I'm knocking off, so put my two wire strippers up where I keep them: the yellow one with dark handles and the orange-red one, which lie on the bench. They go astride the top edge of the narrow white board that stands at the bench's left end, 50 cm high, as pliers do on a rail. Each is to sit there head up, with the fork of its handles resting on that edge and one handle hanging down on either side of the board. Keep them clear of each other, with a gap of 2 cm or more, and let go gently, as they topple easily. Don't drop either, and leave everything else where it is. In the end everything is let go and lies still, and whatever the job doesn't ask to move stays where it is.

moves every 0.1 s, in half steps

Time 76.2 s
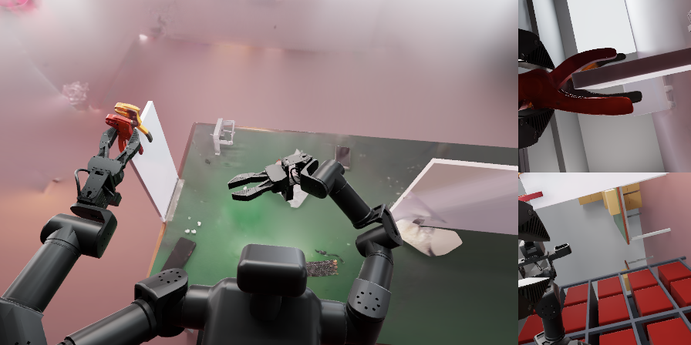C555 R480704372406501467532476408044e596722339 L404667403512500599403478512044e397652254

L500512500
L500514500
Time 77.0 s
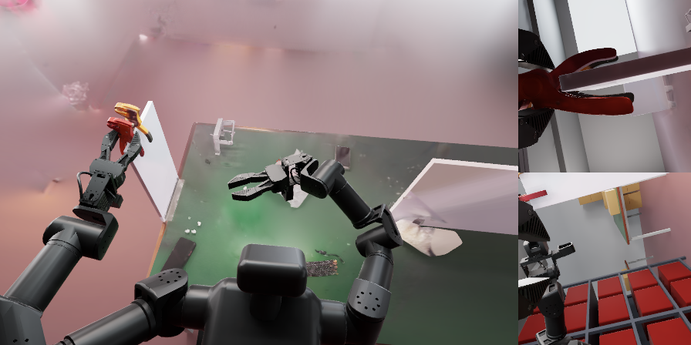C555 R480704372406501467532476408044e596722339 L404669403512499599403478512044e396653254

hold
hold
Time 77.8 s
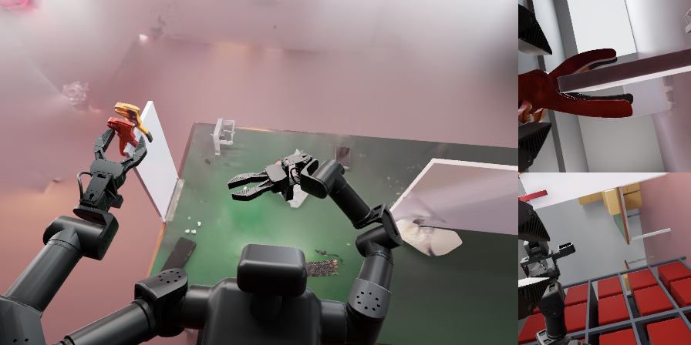C555 R480704372406501467532476408044e596722339 L404670403512500599403478512080e396653254

hold
hold
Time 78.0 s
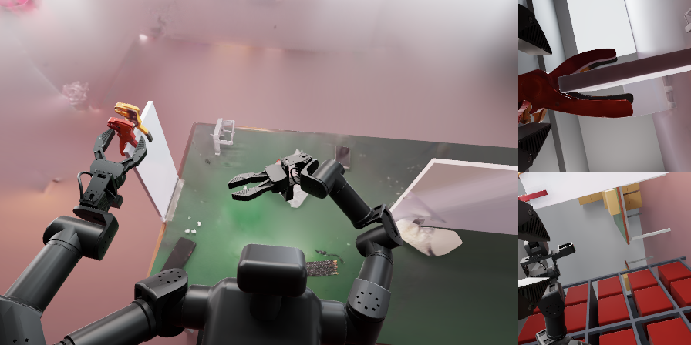C555 R480704372406501467532476408044e596722339 L404670403513500599403478512080e396653254

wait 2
L496500482
L495498466
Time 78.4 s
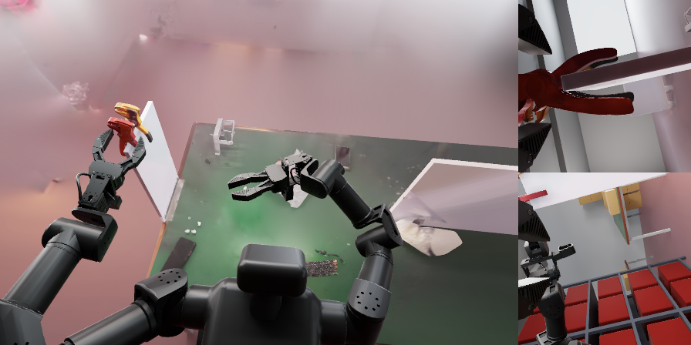C555 R480704372406501467532476408044e596722339 L403669401512499599403477512080e398653251

L492492438
L490488419
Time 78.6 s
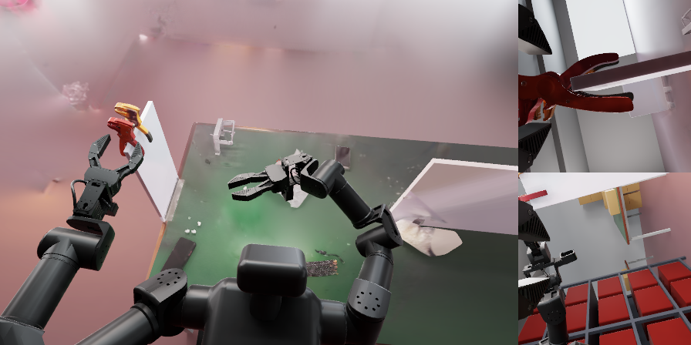C555 R480704372406501467532476408044e596722339 L403669394513500599403477512080e402655245

L488478421
L492474432
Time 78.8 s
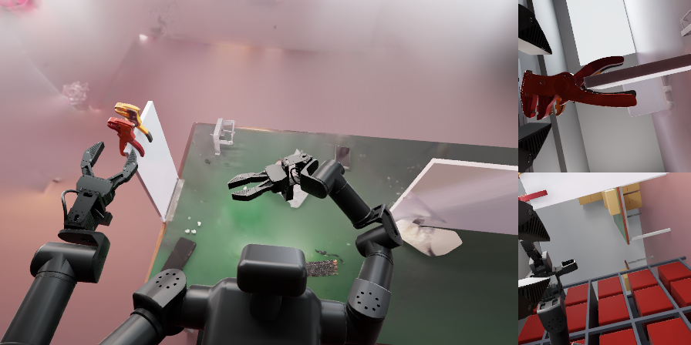C555 R480704372406501467532476408044e596722339 L402666386513500599403477512080e407657237

L496478454
L497484470
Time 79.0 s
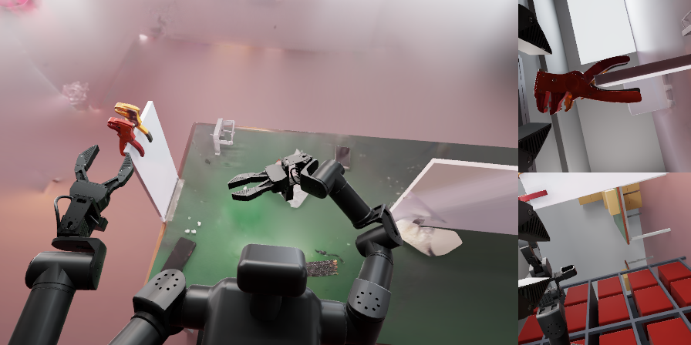C555 R480704372406501467532476408044e596722339 L401664382512500599403478512080e411658233

L501494486e499520486
L502498496e491516495
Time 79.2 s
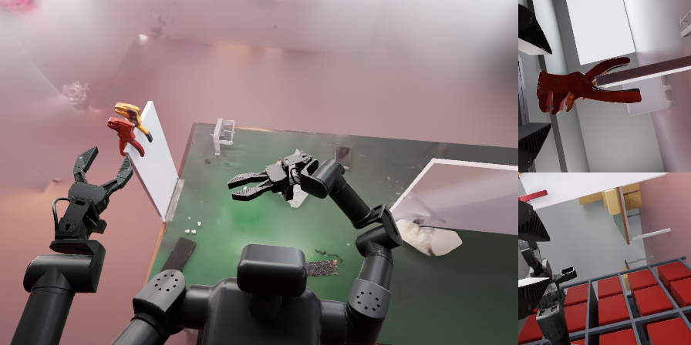C555 R480704372406501467532476408044e596722339 L401664381512500599403478512080e411660231

L502496502
hold
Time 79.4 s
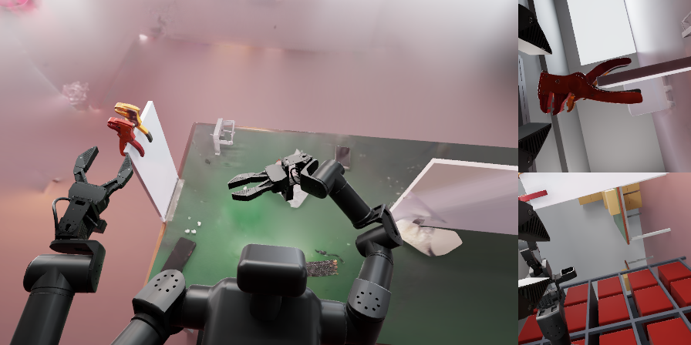C555 R480704372406501467532476408044e596722339 L401664381512500599403478512080e411660231

hold
hold
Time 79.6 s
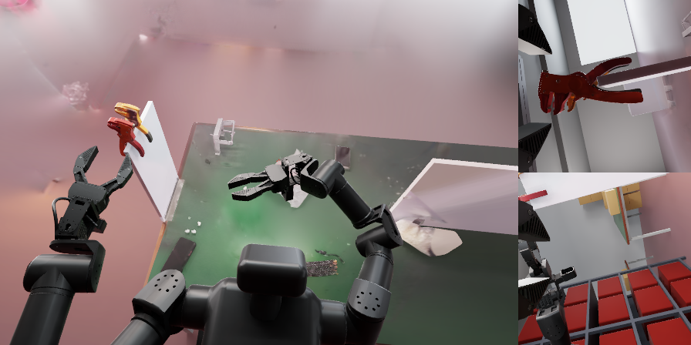C555 R480704372406501467532476408044e596722339 L401664381512500599403477512080e411660231

hold
hold
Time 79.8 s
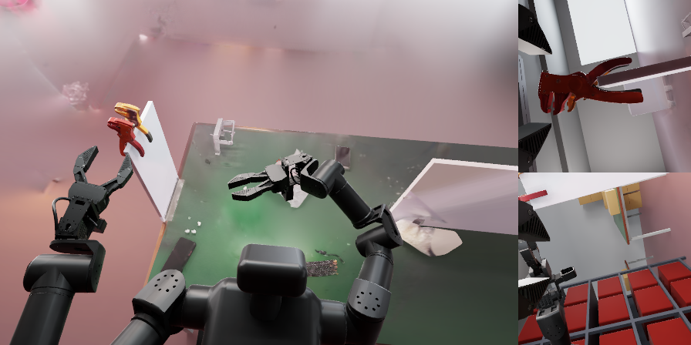C555 R480704372406501467532476408044e596722339 L401663381512500599403477512080e411660231

hold
hold
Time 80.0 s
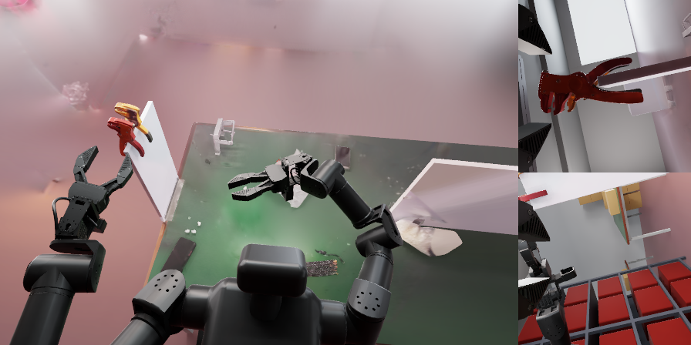C555 R480704372406501467532476408044e596722339 L401663381512499599403478512080e411660232

hold
hold
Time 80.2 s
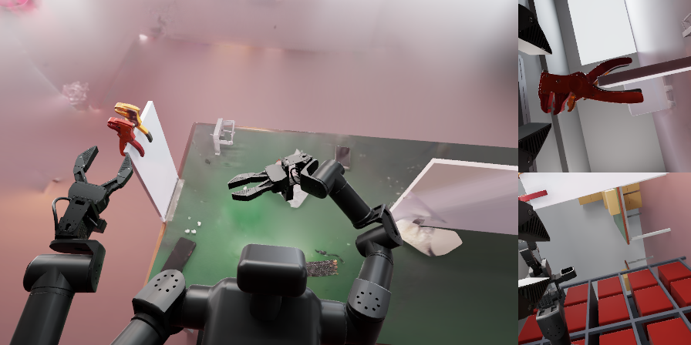C555 R480704372406501467532476408044e596722339 L401663381512499599403478512080e411660232

hold
hold
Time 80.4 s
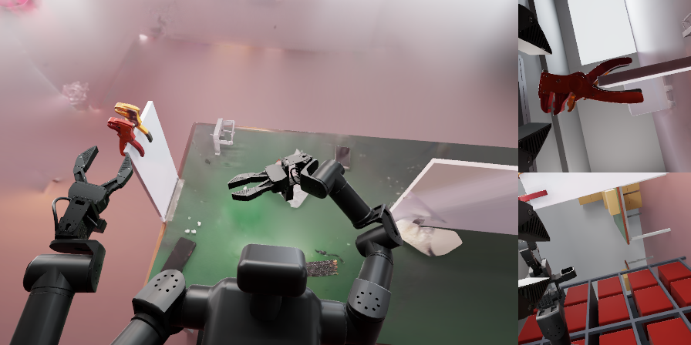C555 R480704372406501467532476408044e596722339 L401663381512499599403478512080e411660232

hold
hold
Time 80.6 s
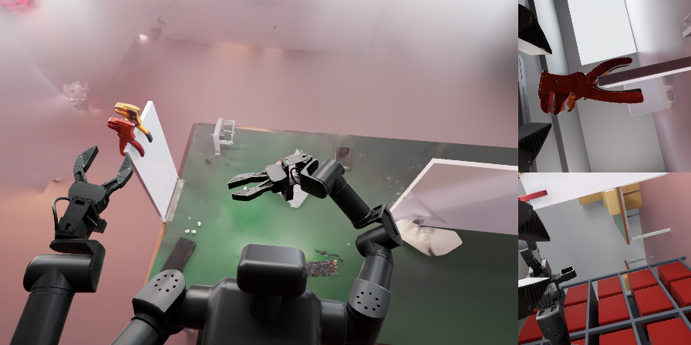C555 R480704372406501467532476408044e596722339 L401663381512499599403478512080e411660232

done
